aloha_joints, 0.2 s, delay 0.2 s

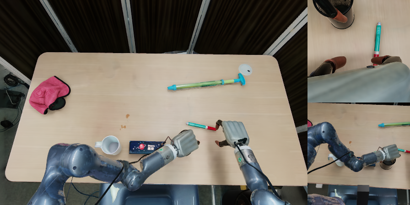R joints 14 -76 28 -107 -38 47 -59, 382 -276 126, 4 45 -89, 100 -7 1, 46, tips -6 92 122, -15 131 143, -20 84 86, -32 86 70, -46 89 58. L joints -98 -111 -2 -79 29 48 57, 336 -132 95, 0 0 -100, 42 -91 0, 93, tips 4 72 136, 15 151 141, 21 81 89, 33 83 70, 50 84 62. Camera 217 -14 892, 36 2 -93, 5 -100 0
[-1.711, -1.936, -0.028, -1.376, 0.511, 0.842, 0.990, 0.89, 0.004, 0.072, 0.136, 0.015, 0.151, 0.141, 0.021, 0.081, 0.089, 0.033, 0.083, 0.070, 0.050, 0.084, 0.062, 0.244, -1.330, 0.496, -1.868, -0.671, 0.825, -1.022, 0.45, -0.006, 0.092, 0.122, -0.015, 0.131, 0.143, -0.020, 0.084, 0.086, -0.032, 0.086, 0.070, -0.046, 0.089, 0.058]

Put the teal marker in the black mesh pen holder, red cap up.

[-1.702, -1.939, -0.023, -1.377, 0.518, 0.850, 0.989, 0.96, 0.004, 0.072, 0.136, 0.015, 0.152, 0.141, 0.021, 0.081, 0.089, 0.033, 0.083, 0.070, 0.050, 0.084, 0.062, 0.244, -1.330, 0.496, -1.868, -0.671, 0.825, -1.022, 0.44, -0.006, 0.092, 0.122, -0.015, 0.131, 0.143, -0.020, 0.084, 0.086, -0.032, 0.086, 0.070, -0.046, 0.089, 0.058]
